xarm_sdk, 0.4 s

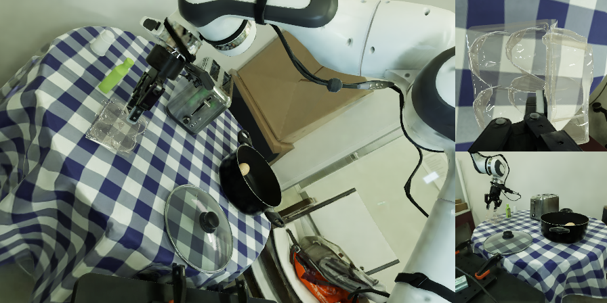R 498 274 110, -45 -1 -89, -89 9 45, 53. Camera 6 495 508, 63 -63 -45, -14 -67 73
arm.set_servo_cartesian([497.6, 274.3, 110.4, 153.1, -2.9, -94.3])
arm.set_gripper_position(516)

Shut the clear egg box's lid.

arm.set_servo_cartesian([538.3, 281.4, 90.1, 160.3, 0.0, -93.6])
arm.set_gripper_position(654)
